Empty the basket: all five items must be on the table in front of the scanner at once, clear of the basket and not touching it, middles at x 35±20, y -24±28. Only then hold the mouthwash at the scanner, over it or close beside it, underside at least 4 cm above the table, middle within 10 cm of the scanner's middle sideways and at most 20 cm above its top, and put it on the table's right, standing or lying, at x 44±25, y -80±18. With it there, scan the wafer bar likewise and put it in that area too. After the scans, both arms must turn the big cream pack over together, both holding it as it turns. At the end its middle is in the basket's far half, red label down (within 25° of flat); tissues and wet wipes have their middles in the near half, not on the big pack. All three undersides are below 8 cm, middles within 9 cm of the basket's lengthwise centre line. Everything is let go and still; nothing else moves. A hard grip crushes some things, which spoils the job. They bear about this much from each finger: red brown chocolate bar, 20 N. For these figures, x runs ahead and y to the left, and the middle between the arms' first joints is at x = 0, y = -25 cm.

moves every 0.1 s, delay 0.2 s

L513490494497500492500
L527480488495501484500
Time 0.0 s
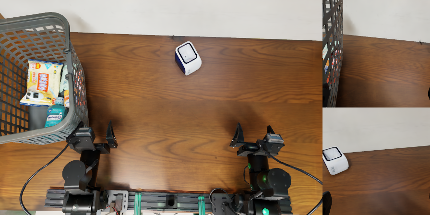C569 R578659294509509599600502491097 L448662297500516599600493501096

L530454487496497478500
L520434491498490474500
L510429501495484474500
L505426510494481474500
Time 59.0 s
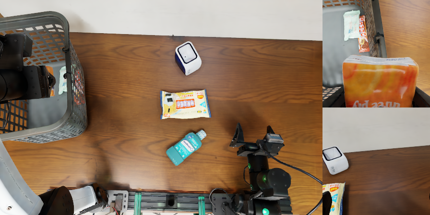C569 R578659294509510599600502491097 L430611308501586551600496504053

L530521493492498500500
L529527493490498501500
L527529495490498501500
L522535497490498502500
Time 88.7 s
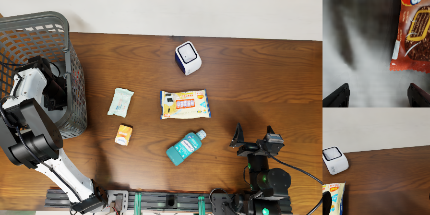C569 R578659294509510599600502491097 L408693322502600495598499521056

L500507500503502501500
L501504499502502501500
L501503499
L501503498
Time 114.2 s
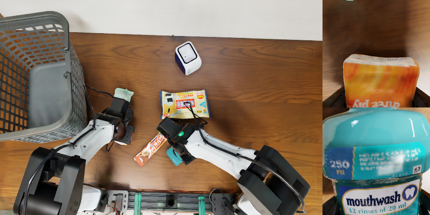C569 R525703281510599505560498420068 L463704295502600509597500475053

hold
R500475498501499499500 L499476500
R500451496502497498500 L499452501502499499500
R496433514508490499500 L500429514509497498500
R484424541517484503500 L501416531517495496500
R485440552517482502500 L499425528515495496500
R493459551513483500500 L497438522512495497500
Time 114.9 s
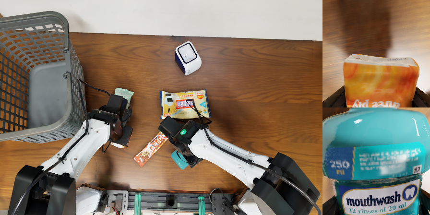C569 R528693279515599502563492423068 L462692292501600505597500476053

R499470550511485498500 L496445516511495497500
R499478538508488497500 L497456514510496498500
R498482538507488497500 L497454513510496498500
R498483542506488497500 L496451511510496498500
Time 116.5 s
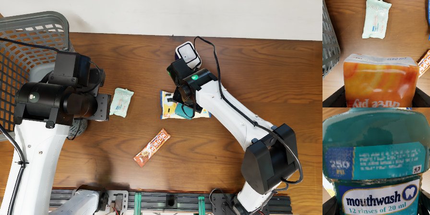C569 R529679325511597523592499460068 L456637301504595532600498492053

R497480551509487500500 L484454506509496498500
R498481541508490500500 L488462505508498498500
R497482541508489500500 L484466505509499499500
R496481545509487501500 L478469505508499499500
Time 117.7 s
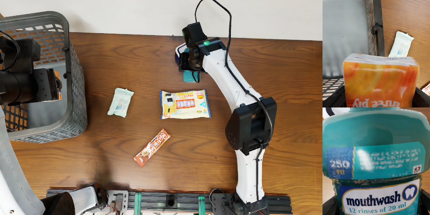C569 R534679364502592538600499497068 L429615307498589545599496512053

R495479524508491501500 L468511502499503499500
R492479513507494502500 L470514503498504499500
R491478510506496503500 L475522505497504498500
R492479509506498503500 L480529505496504497500
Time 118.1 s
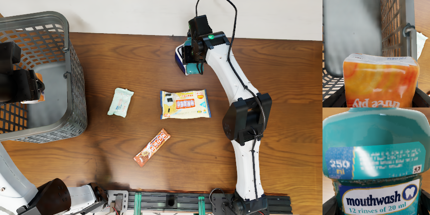C569 R536680373499591543600497509068 L416620307497591541599496516053

R492478510506499503500 L484534504495503495500
R493479509506500503500 L489537504495503495500
R493479509506500503500 L493539504495502494500
R495483506505500503500 L496539503494502494500
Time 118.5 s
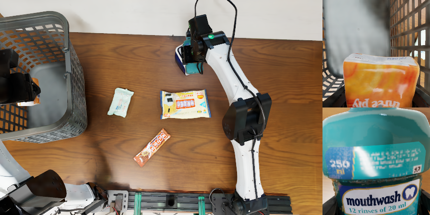C569 R535679374497590543599497512068 L409631309500594535599494516053

R495487504504500502500 L498540502494502494500
R497490502 L500541502495502494500
R498491501 L501541501495501495500
R499491502 L503541500495501495500
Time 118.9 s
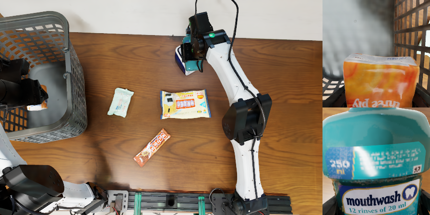C569 R535677375496589546599498512068 L407645310506596527598490516053

R499492501 L505541500494501495500
R499493501 L506541500494501494500
R512494492499503501500 L506541500494500495500
R525494484496506502500 L508541500494500495500
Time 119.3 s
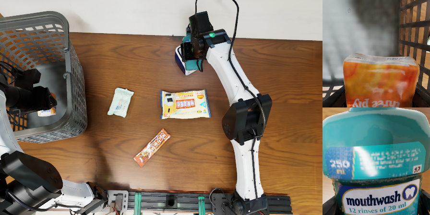C569 R535676375496589546599498512068 L407659310510597520598486517053

R535495475493509502500 L510541500495500495500
R543497473493511502500 L510541500495500495500
R545502471492511501500 L510542499494500495500
R542508470492510501500 L510541499494500495500
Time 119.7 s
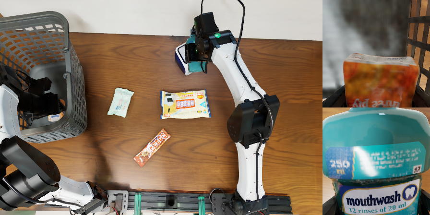C569 R540675371496590544600501507068 L408674310514598514597483519053

R539511469492509501500 L509539499496500496500
R537512468492509501500 L507535499498500498500
R537511468492509501500 L506532499
R537511468492509502500 L505520500
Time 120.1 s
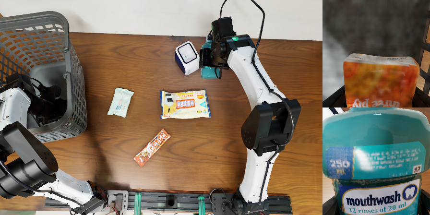C569 R553675363500592538600501497068 L410688310518598509596481520053

R537511467493509502500 L505510499
R537512466493509502500 L504503501
R536513465493509501500 L503501502500500499518
R535514465492509502500 L503501502500501499518
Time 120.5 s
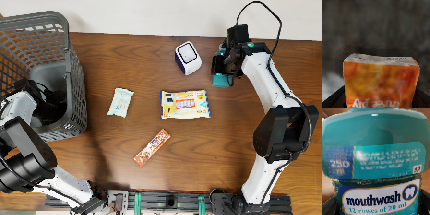C569 R565677355502595533599502487068 L411695309518598508596480521053

R534515464492509502500 L503501502500501499510
R534516463493509502500 L502501502
R534516462493509502500 L501501501
R533516462493509502500 L501500501
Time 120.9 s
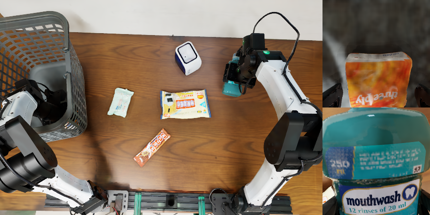C569 R577680346504596528597503477068 L411695309519598508596480521070

R533516462493508501500
R532517462492508501500
R531517461492508502500
R531518461493507502500
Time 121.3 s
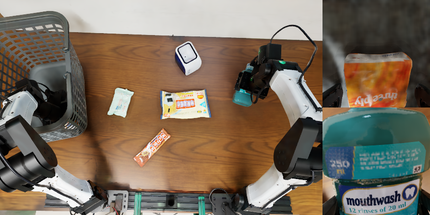C569 R588682336505597524594503466068 L411695309519598508596480521070

R530518459493507502500
R529518460493506502500
R528518459492506502500
R527518459493506502500
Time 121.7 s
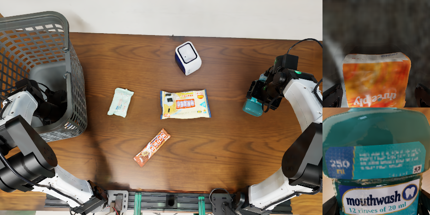C569 R599685327506598519590503456068 L411695309519598508596480521070

R526519459493505502500
R526519458493505502500
R525519458493505503500
R524519457493505503500
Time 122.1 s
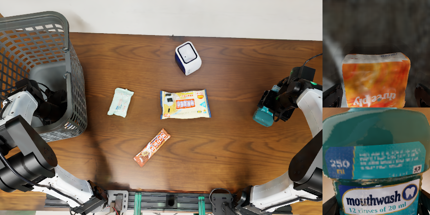C569 R610688317508599515585502447068 L412695309519598508596479521070

R523519457493506503500
R520518459493505503500
R517517462494504503500
R511516467494503503500
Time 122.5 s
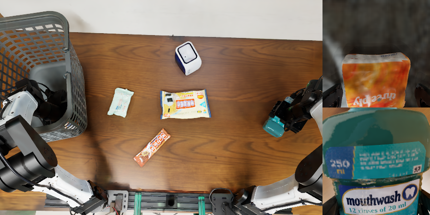C569 R621691307508599511579501439068 L412695309519598508596479521070

R504520473495501503500
R498523479495499503500
R494525480494499503500
R493525481494499504500
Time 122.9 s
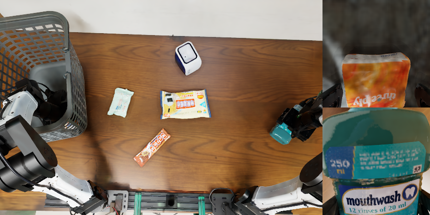C569 R627693301509599511575500434068 L412695309519598508596479521070

R493526480493499504500
R493526480493499505500
R491528480492499505500
R490530480492499505500
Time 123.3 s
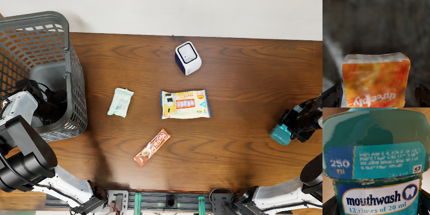C569 R628695301510599512575500434068 L412695309519598508596479521070

R489530480492499506500
R488527479491499506500
R489525480492499506500
R489524481492499505518
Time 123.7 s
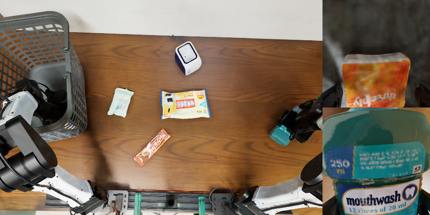C569 R629697301511599513575500434068 L412695309519598508596479521070

R489524481492499505518
R488525480492499506510
R487525479491499506500
R489522482492499505500
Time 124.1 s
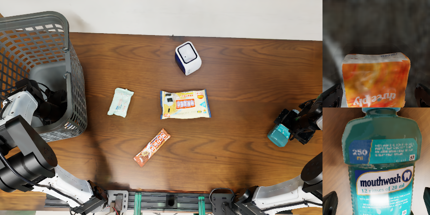C569 R629697301511599513575500434085 L412695309519598508596479521070

R493514488495499504500
R497506493497500502500
R498502496
R498502497
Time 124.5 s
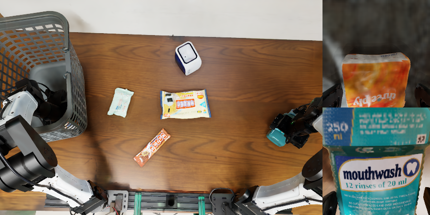C569 R626703297507600507576500435085 L412695309519598508596479521070

R498501498
R499501499
hold
hold
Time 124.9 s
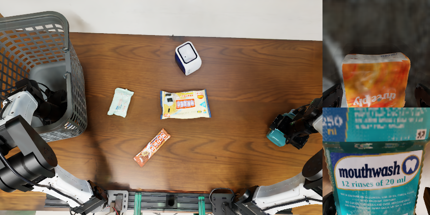C569 R626703296506600506576500435085 L412695309519598508596479521070

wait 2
L498485500
L496470500
L493458501502500502500
L492463502504500503500
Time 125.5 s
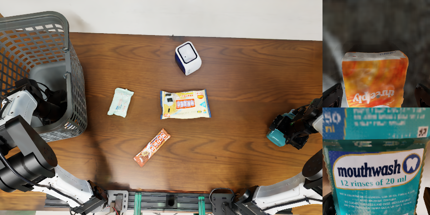C569 R626703296505600506576500435085 L412695309520598507596479521070

L490459503507500505500
L487455502508500506500
L485449501510500507500
L485457500509499507500
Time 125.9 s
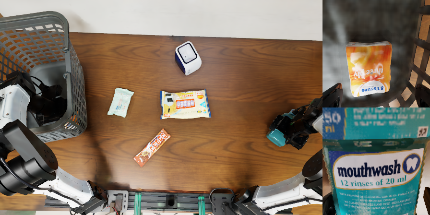C569 R626703296505600506576500435085 L411684310520598506596479519070

L487456499509500507500
L488455498508500506500
L487449498509500507500
L488457498509499506500
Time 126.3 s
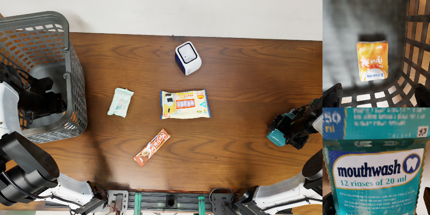C569 R626703296505600506576500435085 L409672310516598513597482517070

R500475500 L488447498510500507500
R499451499 L489436496511500508500
R500447508504500497500 L490432498513501509511
R502451519508500494500 L493436498514501510511
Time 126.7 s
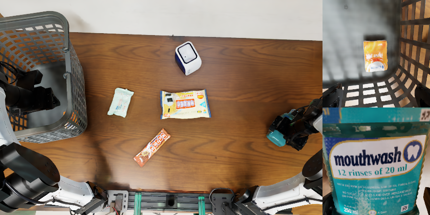C569 R623702293501600501576500435085 L406658310512598518598485515070

R497463517506501495500 L496443497512501508505
R493475512504500497500 L498459496509500506500
R486481517504501497500 L501460497509500506500
R478484522503501497500 L506458497509500506500
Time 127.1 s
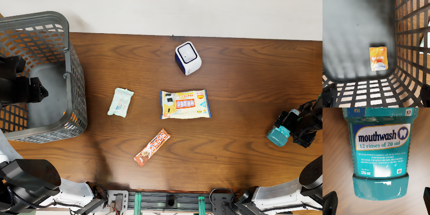C569 R622691295502600501576499435085 L404640312505595530599491511080

R470486526503502498500 L509450499511501507500
R478488521503503498500 L508459498509501506500
R478490520503504498495 L518464501508502505509
R473491520502504498495 L527467503507502505509
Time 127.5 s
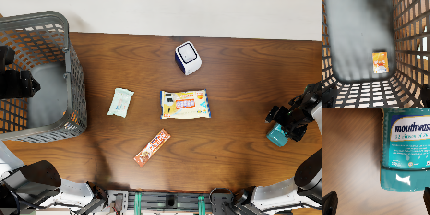C569 R613689300502600500577499436085 L405628312500593537599496510080

R466492523502503499500 L532465505508502505505
R463494522502504499500 L535470503507501505500
R463495521501505499500 L537476501505500505500
R462497518501505500500 L537481501503499504500
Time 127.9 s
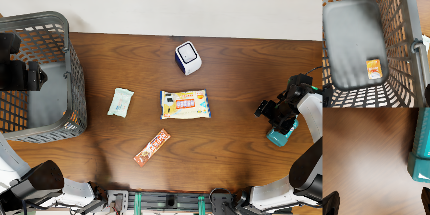C569 R603688305502600500577498436080 L414620315500590543600499502089

R462496518501506500500 L536487502502498504500
R461495516502506500500 L535492501501497504500
R460495516502505499500 L535495501500497504500
R459495514502505500500 L533500501500497503507
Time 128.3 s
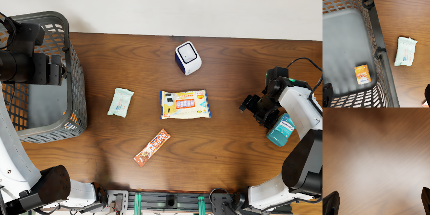C569 R590688310502600498576497435080 L429616318501589545600501495089

R459495512502505500500 L532505502499496503507
R459494511502506500500 L531508501498496503500
R458494509502506500495 L529513501497496503500
R457495509502506500495 L526518502497496503500
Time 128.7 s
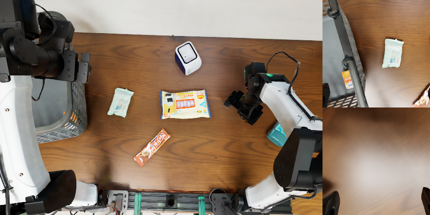C569 R576688313502600498576497435080 L444617321502590544599503489095

R457496507502505500500 L525522502496496503500
R457496505502505500500 L521527501495496503500
R456496503502505500500 L517531502494496502500
R457496502502505500500 L514535502494496502500
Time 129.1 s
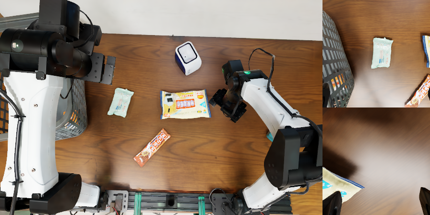C569 R561688315503600498575496434076 L457623323503591541599504485095

R457496500503505500500 L510539503493496503500
R457496498503506500500 L506544502492497503500
R457496497503506500500 L502547502492497503500
R458496494503506499500 L498550501491497503500
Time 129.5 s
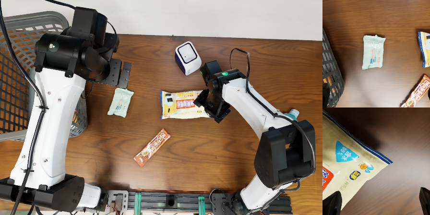C569 R547688314503600498574496433076 L464633324503593536598503483095

R459496491503505499500 L495551499490497503500
R460496490504505499500 L493551498491497502500
R461496488504505499500 L491551497491498502500
R462496485504505499500 L489551496491498502500
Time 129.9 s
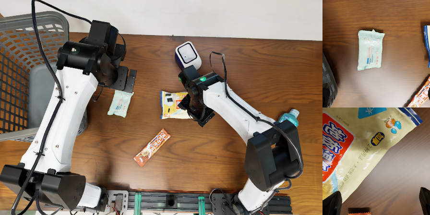C569 R534688311504600499573496432076 L465645326502595530598503482095

R463496484504505498500 L487550496491499502500
R464497482505505498500 L484550495491499501500
R465499480505505498500 L482550493491499501500
R466499479505505498500 L482549492491499500500
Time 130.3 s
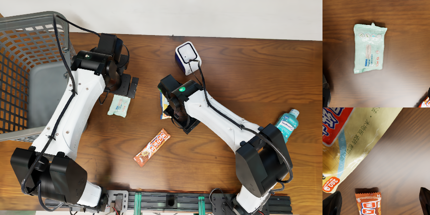C569 R520688304506600501572496431076 L464662327501597523598503482095

R467500478505505499500 L482549491491500500500
R467501477505505499500 L482549491492500500500
R469501478505505499500 L482548490492500500500
R478500487504505499500 L486535489493500500500
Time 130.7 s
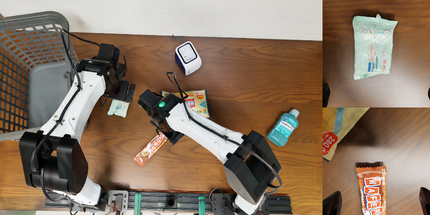C569 R508689295508600503572496430076 L460676327501599517598502482095

R482499489504505500500 L489524489494500500500
R484499490504504500500 L491516492496499500500
R483499489504503500500 L491514493497499500500
R484499490504502500500 L491515492496498500500
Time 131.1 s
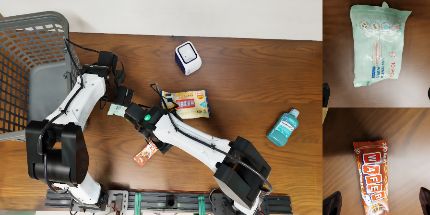C569 R502690289510599504570496429076 L458685326501599512598501480095

R486499493503502500500 L492514491496498500500
R489498496503502500500 L492513492497498500500
R490498497503501500500 L492512492497498500500
R491498496503501500500 L492512491497499500500
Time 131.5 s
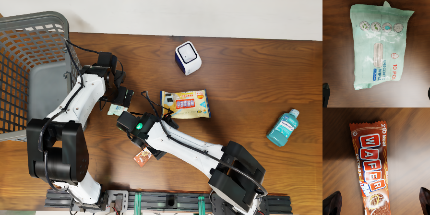C569 R497691284511599506569497428076 L457687326502599512598501480095

R491498496 L492512492496499500500
R491498497 L493511491496498501500
R491498498 L493510492497498501500
R493497500 L493508492497498501500
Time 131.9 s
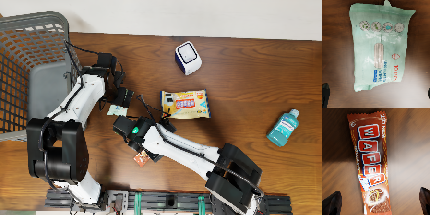C569 R495691282512599507569497427076 L457688326502599511598500480095

R495497501 L493508492497498501500
R496496502 L493508492497498501500
R496496502 L494507494
R495496502 L495504496
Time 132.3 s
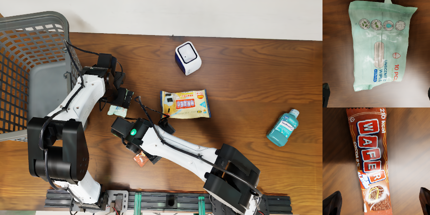C569 R494692282512599507568497427076 L457688325502599510598500480095

R495496502 L497502498
R496498502 L498501500
hold
hold
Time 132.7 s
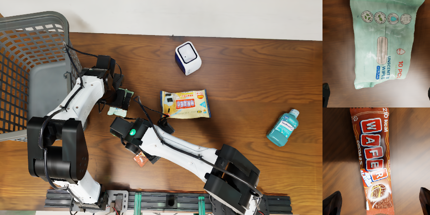C569 R493691282511599508568498427076 L456690324502600509598500481095

hold
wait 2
R500512501500498500500 L501512503
R500522502500496500500 L503522505
R503529502499495499500 L504527502
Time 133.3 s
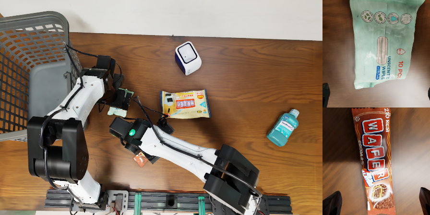C569 R493691282511599509568498427076 L456690324502600508598500481095

R510530499498494497500 L505524500
R511527498498495497500 L505517501
R510520498498495497500 L505511501
R510517498498496497500 L504509500
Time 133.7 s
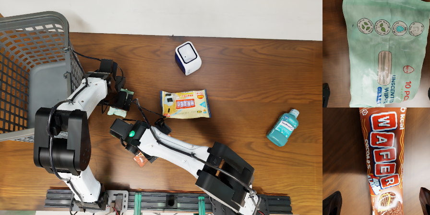C569 R491698284509599510570501429076 L456698326502600509598500481095

R510516499498497497500 L504509499
R510516498499498497500 L504509499
R510516498499498497500 L504509498
R511516498498498497500 L504508499
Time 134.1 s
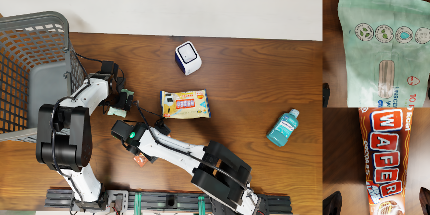C569 R491701284509599510572501430076 L456701327502600509598500481095

R511514499498499498500 L504506499
R510511498498499498500 L504505499
R510508497498498498500 L504504499
R509508497498498498495 L504503498
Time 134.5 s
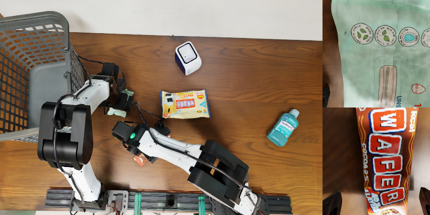C569 R491704284509599510572501431076 L456704327502600509598500482095

R509508497498498498495 L504502498
R509507497498498498494 L504501499
R507505498499499498494 L504500499
R504503500499500499494 L504500499
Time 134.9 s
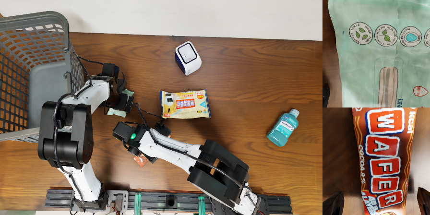C569 R492705283510599510573500431071 L456705327501600509598500482095

R502501501500500500494 L504500500
R502501501500500500494 L504500500
R501500500500500500494 L502500500
R502500500499500500494
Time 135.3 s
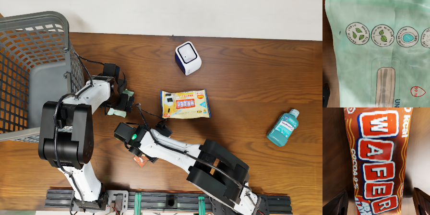C569 R493706283511599510573499432062 L456705327501600509598500482095

R502500499499501499494
R502500499499501499494
R500500499500501500494
R500500499500500500494
